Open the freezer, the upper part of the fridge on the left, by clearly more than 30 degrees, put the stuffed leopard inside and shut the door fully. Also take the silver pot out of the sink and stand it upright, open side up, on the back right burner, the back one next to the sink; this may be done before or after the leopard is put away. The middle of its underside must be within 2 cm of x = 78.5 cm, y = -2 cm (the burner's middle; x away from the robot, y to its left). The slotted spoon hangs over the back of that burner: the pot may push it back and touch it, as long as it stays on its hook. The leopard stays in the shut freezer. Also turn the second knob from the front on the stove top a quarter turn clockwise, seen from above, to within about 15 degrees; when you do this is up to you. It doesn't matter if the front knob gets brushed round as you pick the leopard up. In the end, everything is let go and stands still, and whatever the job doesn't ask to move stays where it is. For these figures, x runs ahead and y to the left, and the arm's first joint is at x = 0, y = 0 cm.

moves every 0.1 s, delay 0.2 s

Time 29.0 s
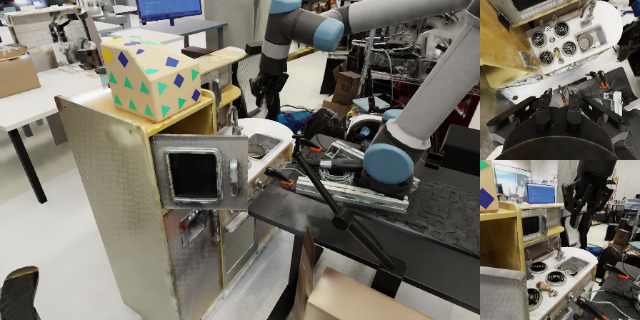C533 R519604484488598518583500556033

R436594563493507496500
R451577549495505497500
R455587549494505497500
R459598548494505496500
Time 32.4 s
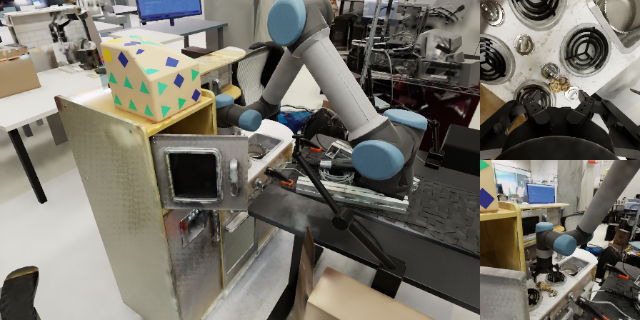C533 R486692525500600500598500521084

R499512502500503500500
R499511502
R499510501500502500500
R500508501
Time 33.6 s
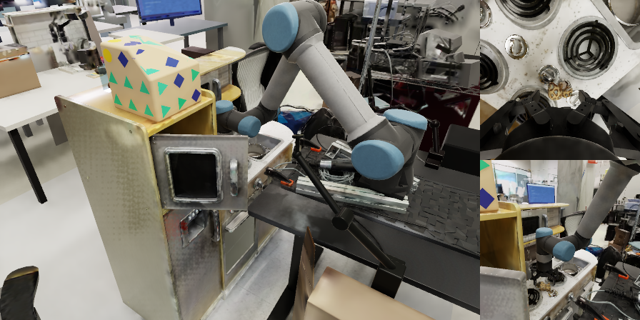C533 R486699526500600500599500516085

R500504500
R500504500
R500504500
R500505500
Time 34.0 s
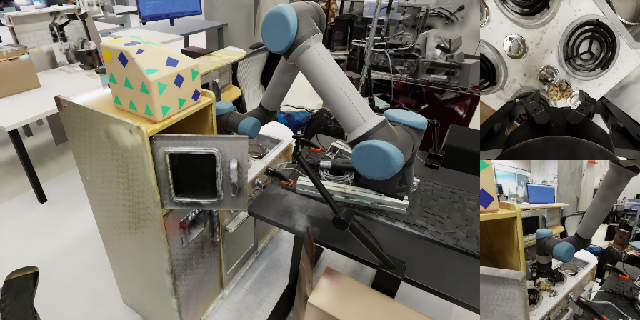C533 R486700526500600500599500516085

R500505500
R500505500
R500505500
R500504500
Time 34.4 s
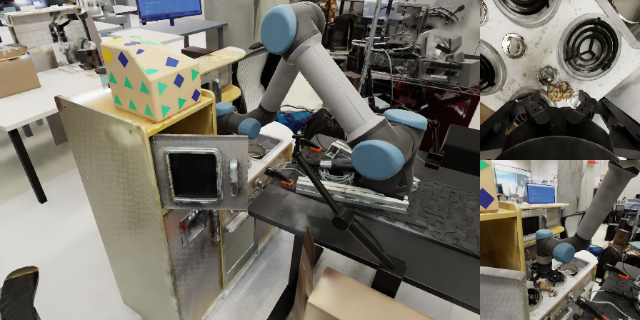C533 R486701526500600500599500516085

R500503500
R500503500
hold
hold
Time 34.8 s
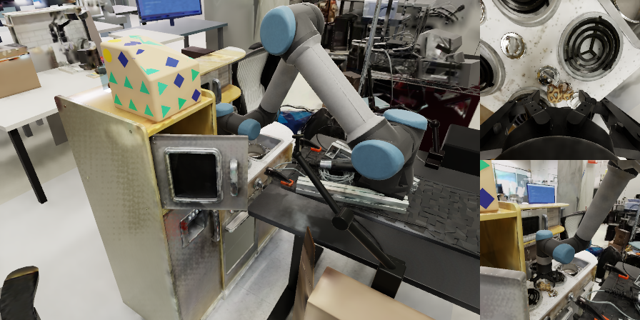C533 R486702526500600500599500516085

hold
hold
hold
hold
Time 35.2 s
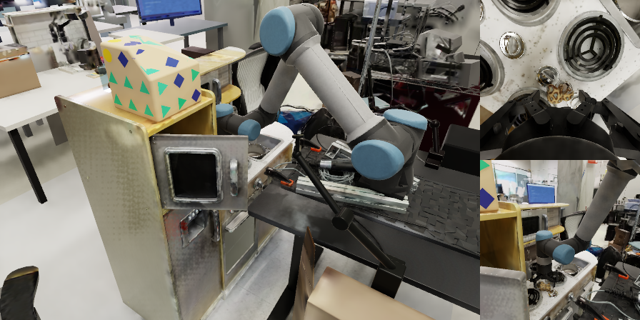C533 R486702526500600500599500516085

R500499500500500500460
R500499500500500500460
R500499500500500500460
hold
R500499500500500500460
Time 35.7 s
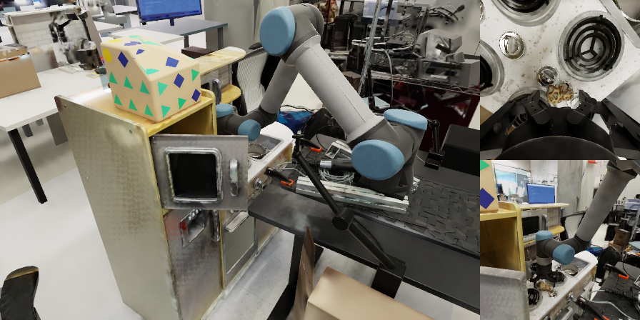C533 R486702526500600500599500516076

R501499500500500500460
R500498497500500499460
R500498497500500499460
R500498497500500499460
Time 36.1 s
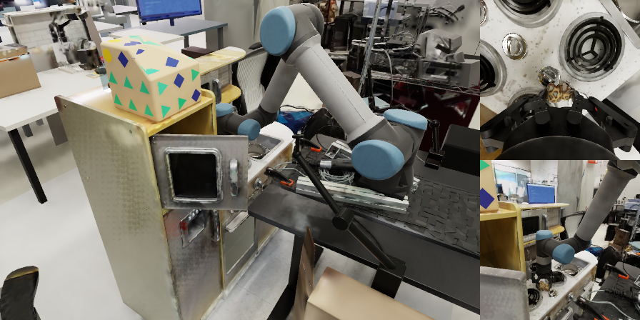C533 R485702526500600500599500516050

R500498497
R499498497
R499498498
R499499498
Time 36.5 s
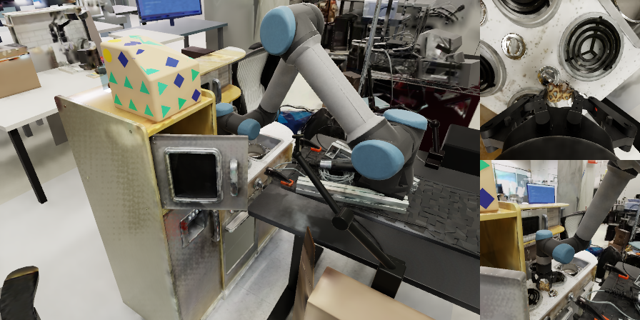C533 R485701526500600500599500515049

R499493499
R499487500
R499482500
R500478500
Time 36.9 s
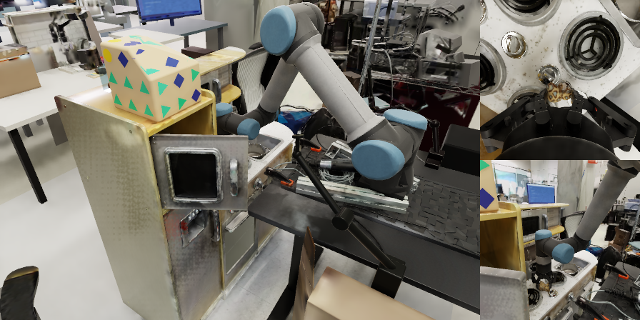C533 R485701526501600500599499516049

R500477500
R500477500
R501477500
R501477500
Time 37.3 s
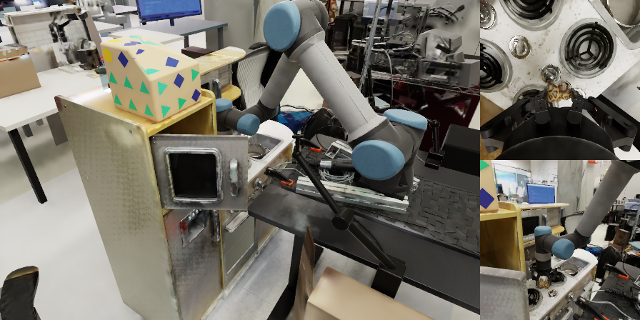C533 R485695526501600500599499516049

R501476500
R501476500
R501476500
R501477500
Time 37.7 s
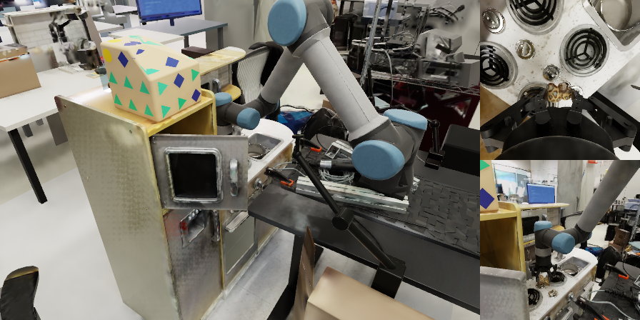C533 R485690526501600501599499516049

R501483500
R501489500
R501494500
R501498500
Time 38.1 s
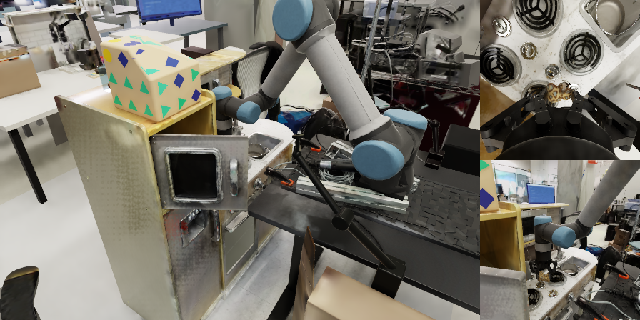C533 R485685526501600501599499516049

hold
hold
hold
hold
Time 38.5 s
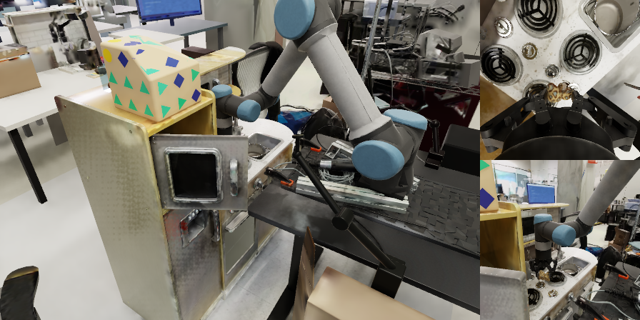C533 R485683525500600501599500516049

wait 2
R501499499500499501490
R503495495500495502490
R508488488501489503490
R513479480503481505490
R518471471504473506490
R524465463506466508490
R528460455507461509490
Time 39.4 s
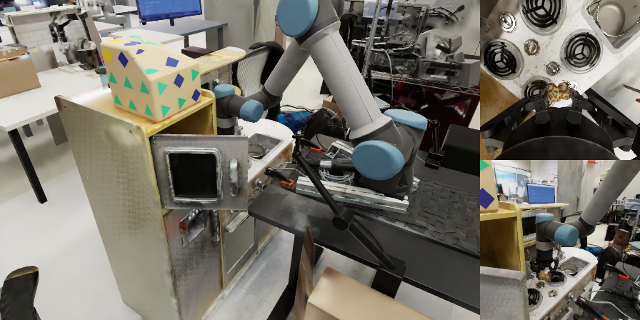C533 R487680522497600501596502526049

R533458449509457509490
R536457445510455509490
R539459443512454509490
R539462444512456508490
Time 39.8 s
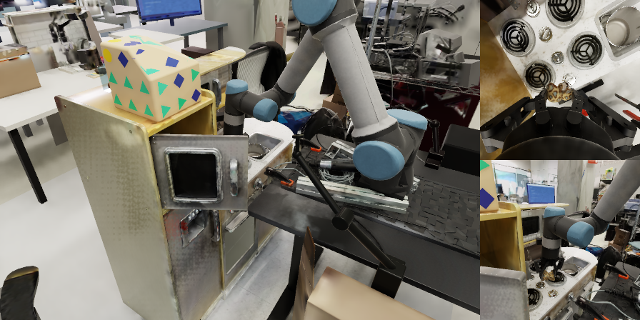C533 R493672513490599505585506552049

R538466447512458507490
R535471452511463506490
R530477459510469505490
R523483469508477504490
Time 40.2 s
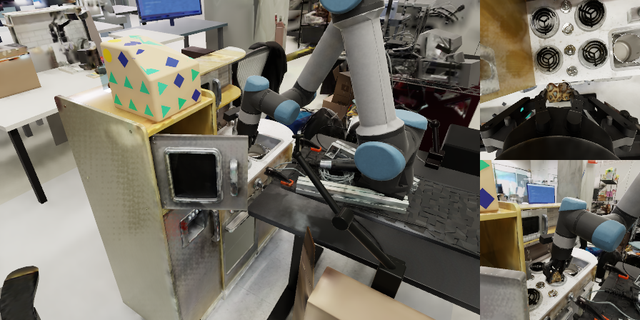C533 R504662499480598509557504582049

R515489479505485503490
R508493487503491502490
R504496493502496501490
R501498496
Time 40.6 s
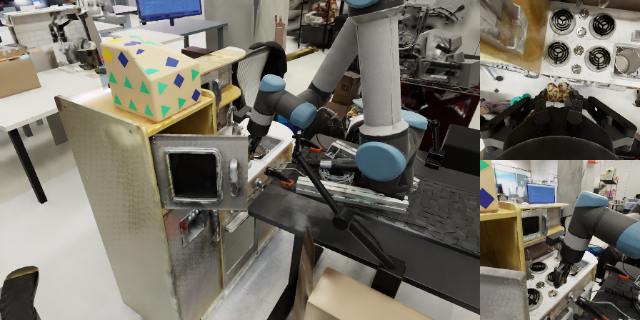C533 R509659492475596511541500591049

R500498497
R500499498
hold
hold
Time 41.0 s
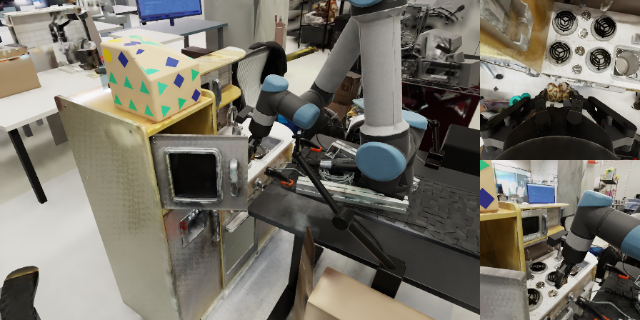C533 R510658491474596511539500592049

hold
R494498494501500501490
R480493475505500505490
R464484447510499512490
R450474417513499520490
R446466393513499526490
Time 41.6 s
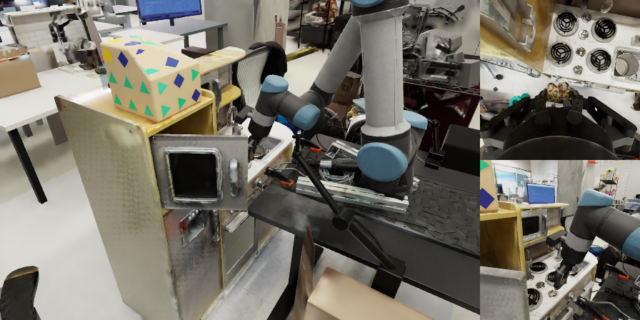C533 R508657489473595513539499592049

R459471410509500522490
R467470408506500523490
R479476425503500519490
R487483446501500514490
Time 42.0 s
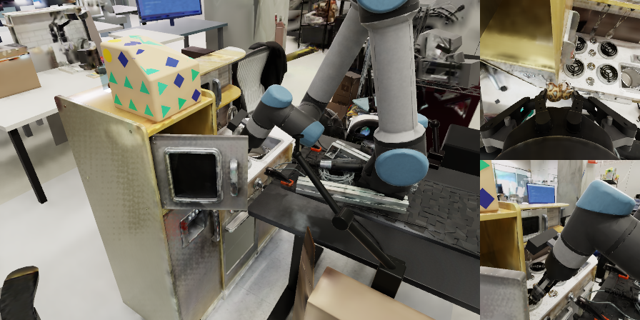C533 R495649465455586523539496592049

R493490465500500509490
R497495481500500505490
R499499491
R500501496
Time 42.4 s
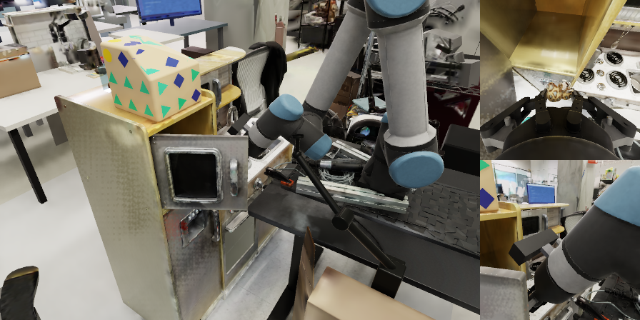C533 R492645453445580524539500592049

R500502499
R500502500
R500502501
hold
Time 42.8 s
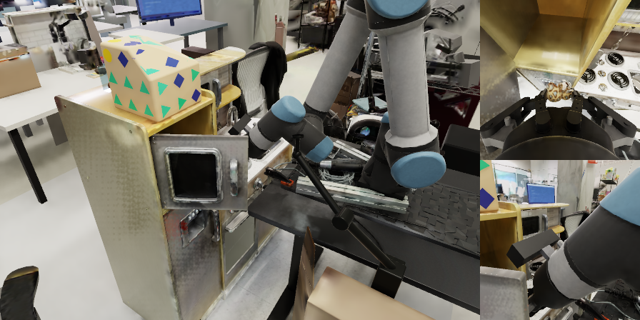C533 R492645452444579524539500592049

hold
R488501501500498501490
R460502501500494503490
R422507502501488507490
